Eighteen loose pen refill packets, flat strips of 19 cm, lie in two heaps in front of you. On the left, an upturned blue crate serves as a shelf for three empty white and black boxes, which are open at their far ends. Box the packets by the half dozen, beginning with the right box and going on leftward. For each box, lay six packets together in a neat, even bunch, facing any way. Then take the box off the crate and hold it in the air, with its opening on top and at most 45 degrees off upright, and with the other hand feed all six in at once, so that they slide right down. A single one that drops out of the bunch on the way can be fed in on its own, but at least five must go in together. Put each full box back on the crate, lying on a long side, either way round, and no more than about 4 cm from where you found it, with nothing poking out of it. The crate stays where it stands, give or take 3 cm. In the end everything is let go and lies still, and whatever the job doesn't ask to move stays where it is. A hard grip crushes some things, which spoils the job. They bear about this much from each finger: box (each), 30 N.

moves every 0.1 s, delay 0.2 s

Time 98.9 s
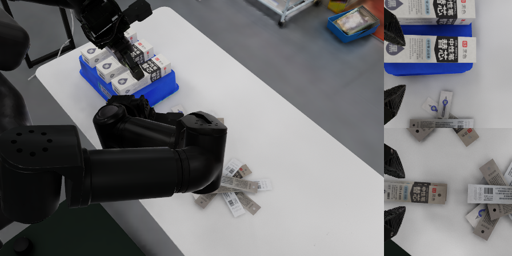C553 R483750405519598497491499400045e513655347 L467724466520597516562500422056e376655481

R545484471500475502500 L543523466500504502494
R545485471499475502500 L543527469500504502500
R547485473499476501500 L538527474499503502500
R547485474500476501500 L532526476499503502500
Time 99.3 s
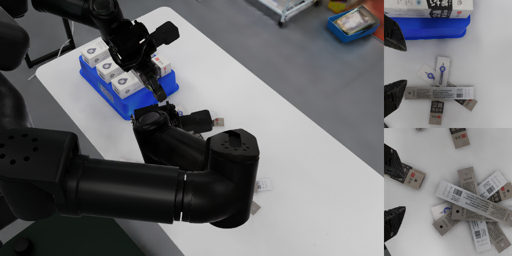C553 R498744395514599503530499404045e519640324 L485733451519597514559500419047e395657475

R543486475500479501500e493487461 L525521481500503502500e532499481
R540487477499482501500e493493471 L521518483499503502500e528497483
R532490483499485501500 L512509493
R529491487500487500500 L504503498
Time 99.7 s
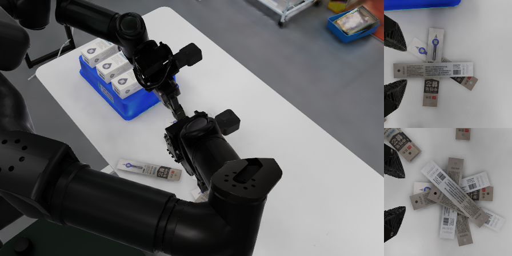C553 R514738383508599506562500421045e518632308 L496742442517598511555500417047e409659467

R517494493500493500500
R509497497
L500500498
hold
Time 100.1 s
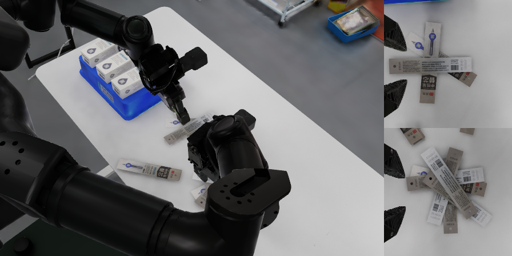C553 R519736381507599507569500427045e517630305 L497742442517598511555500417047e411658465

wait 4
L508508505502500498500
L516515511504499497500
L523525516505499497500
L527530519506499496500
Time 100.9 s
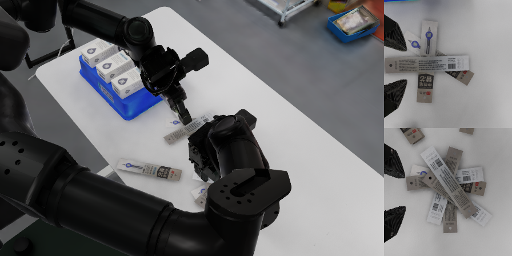C553 R520736380507599507569500427045e517630305 L500744444520597514555501417047e413659463

L522530517505499497500
L516528513504499498500
L509522509
L503519505
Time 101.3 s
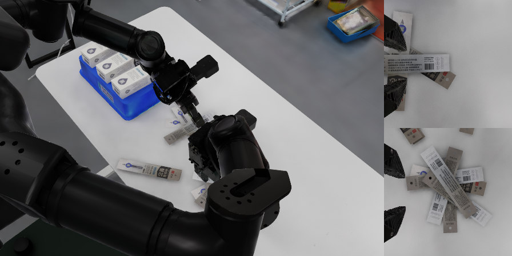C553 R520736380507599507569500427045e517630305 L510755450525595520555503417047e419661457

L500512503
L499507501
L500502500500500500482
L500501500500500500482
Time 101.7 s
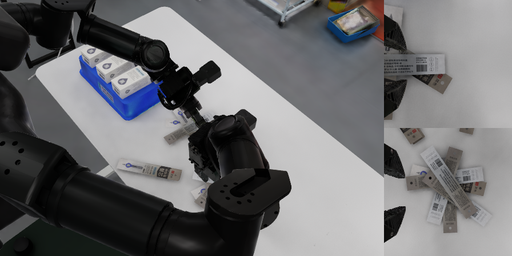C553 R520736380507599507569500427046e517630305 L511760451525595521556504417047e422662453

L499501500500500500486
L499501500500500500494
L499501501500500500495
L499501501500500500495
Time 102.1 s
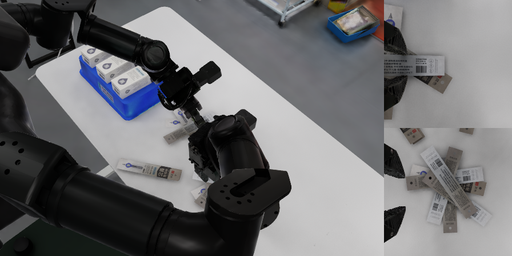C553 R520736380507599507569500427046e517630305 L511760451525595521556504417034e422662453

L499501501500500500505
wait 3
L499488500500501501500
L498475500500503501500
L491471481499512499500
L480476463499521499500
L468488448498527500500
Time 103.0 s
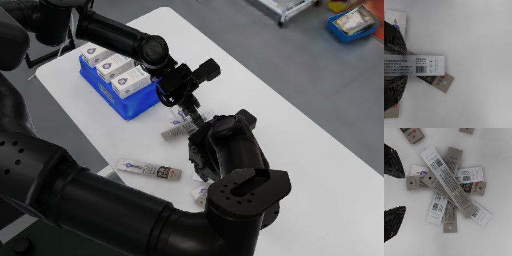C553 R520736380507599507569500427046e517630305 L509754449525595519550504414034e419661457

L466494445498528500500e479507515
L463499445498527500500e482510509
L465499442497526500500
L468499449498524500500
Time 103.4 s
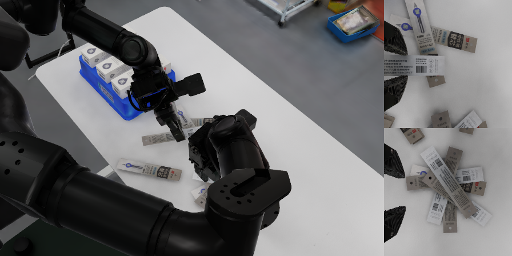C553 R520736380507599507569500427046e517630305 L495752429530595507514502401034e412660464

L470500455499522500500
L478507468500517500500
L484514475500512501500
L491516486500506501500e499514493
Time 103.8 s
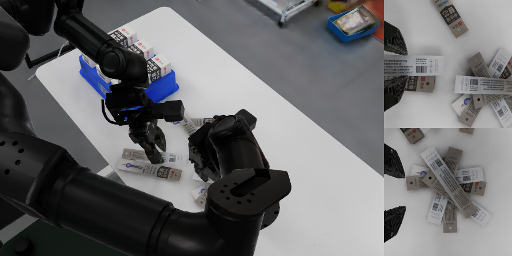C553 R520736380507599507569500427046e517630305 L483753412530595496484501401034e409663465

L496515492e498514494
L500509497
L502504498
L502500498499500499514
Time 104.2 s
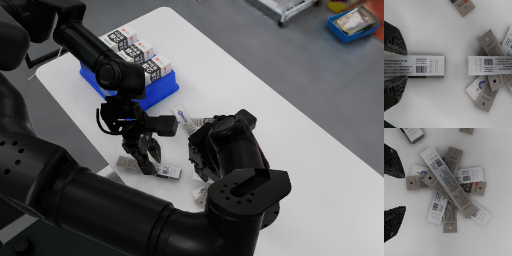C553 R520736380507599507569500427046e517630305 L480759409529596494480501402034e408666463

L501499498500501500513
L501498499500501500511
L502498499
L502498499
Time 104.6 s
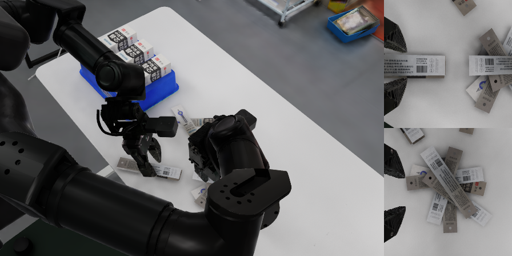C553 R520736380507599507569500427046e517630305 L480759408529596494479500402045e408667463

L502498499
L501499499
hold
hold
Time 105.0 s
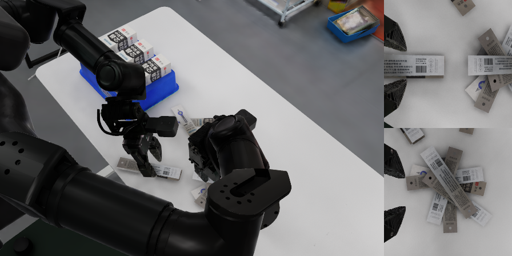C553 R520736380507599507569500427046e517630305 L481759408529595494479500402046e409665464

hold
L501487501500501500500
L501475503500503500500
L511471526501513500500
L518475547502521501500
L525480566504524501500
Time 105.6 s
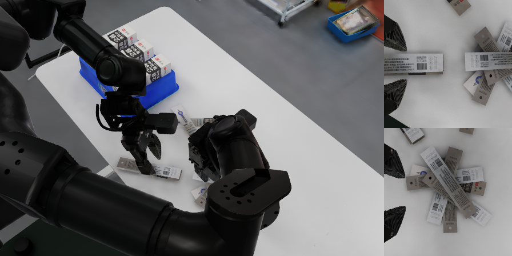C553 R520736380507599507569500427046e517630305 L481753409527596489468498405046e410660465

L525485567504526502500
L521490569504529503500
L522489572505531503500
L519490572505529503500
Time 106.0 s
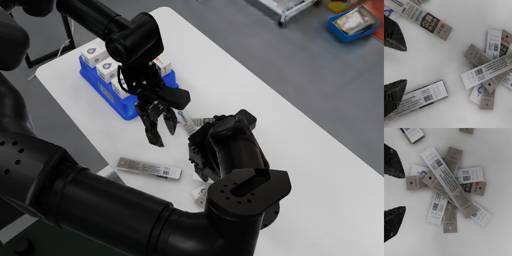C553 R520736380507599507569500427046e517630305 L490747430522596483439500421046e413646467

L516491567505526504500
L512494553504517503500e504504496
L510497537503513501500e503513497
L506501515499506500500
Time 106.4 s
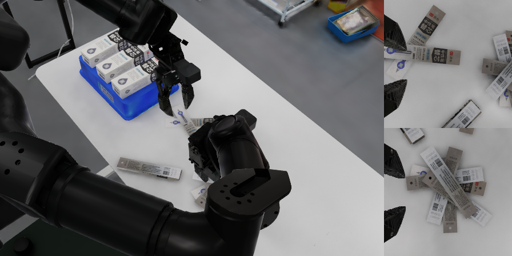C553 R520736380507599507569500427046e517630305 L498743455510598482413500451046e416639466

L502501506
hold
hold
hold
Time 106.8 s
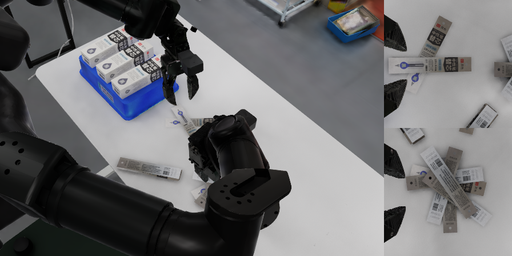C553 R520736380507599507569500427046e517630305 L499743458510598482412500453046e417641465

L503509493501500500500
L506517487
L509527480502500501500
L510531481
L508530482e510528482
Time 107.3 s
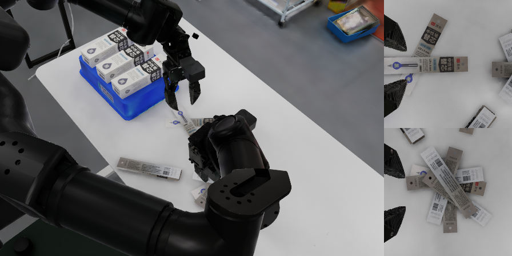C553 R520736380507599507569500427046e517630305 L502748454510598483412501453046e420645462

L505528488501500500500e505527485
L503522490
L502516492
L502508499
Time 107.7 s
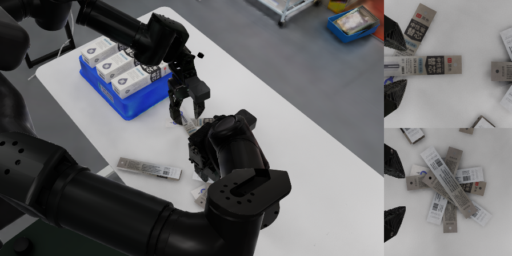C553 R520736380507599507569500427046e517630305 L504759448509598485411501454046e423653456

L501504500
L501501500500499500482
L501500500500500500482e497507500
L500500500500500500486e497507501
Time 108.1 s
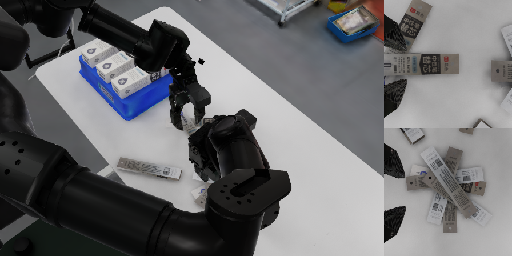C553 R520736380507599507569500427046e517630305 L504761448509598485412501453043e424655454

L499501498499498500494
L499501501500499500495
L499501502501500500495
L499500502500500500505
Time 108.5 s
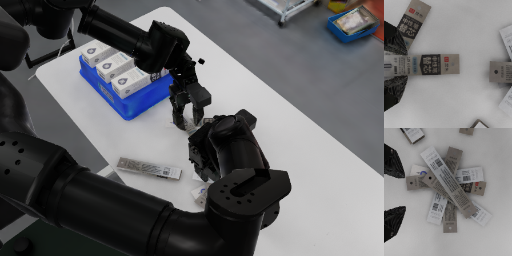C553 R520736380507599507569500427046e517630305 L505761448510598485412501453034e423656454

L499500501
hold
hold
hold
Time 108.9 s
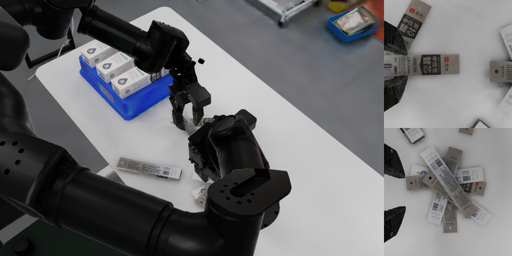C553 R520736380507599507569500427046e517630305 L504761448510598484412501453034e423657455

L500490501
L500479501500498500500
L494472488500491499500
L488472476500485499500
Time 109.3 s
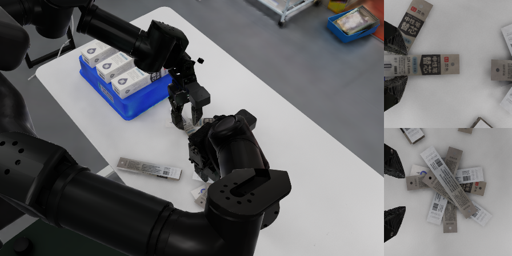C553 R520736380507599507569500427046e517630305 L503759448509598485413500452034e422655457

L478480461499482499500
L476486456498479498500e482524507
L470493450497477499500e481545497
L469498446496475499500
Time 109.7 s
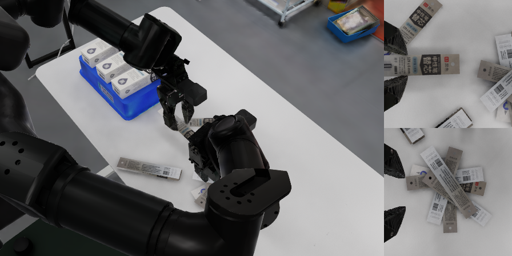C553 R520736380507599507569500427046e517630305 L495751439514599491430503429034e417657460

L471498447495477498500
L472499446494478498500
L475498460498477498500
L471500460498475499500e479534487
